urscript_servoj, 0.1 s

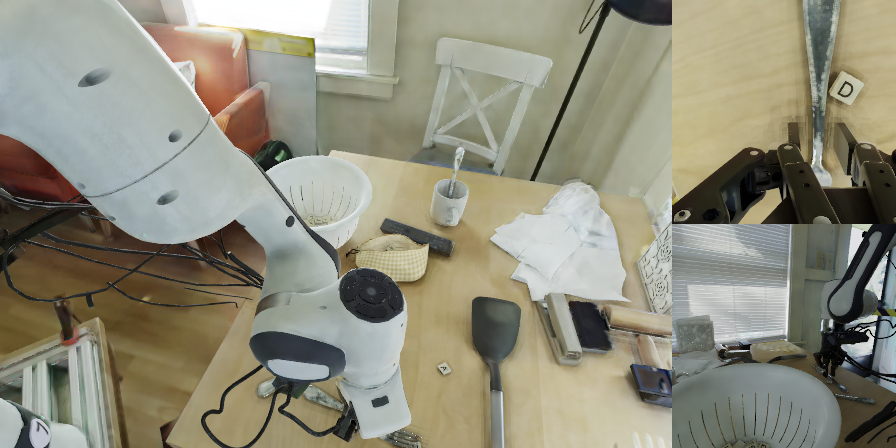R joints 3 26 -19 -136 21 159 25, 462 -162 20, -2 -1 -100, 85 53 -2, 30. Camera 328 -348 688, 35 63 -70, 87 -50 -2
servoj([0.0456, 0.4594, -0.3282, -2.3734, 0.3622, 2.7671, 0.4368])
rq_move(167)

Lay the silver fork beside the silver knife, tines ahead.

servoj([0.0232, 0.4611, -0.3052, -2.3797, 0.3794, 2.7961, 0.4012])
rq_move(169)
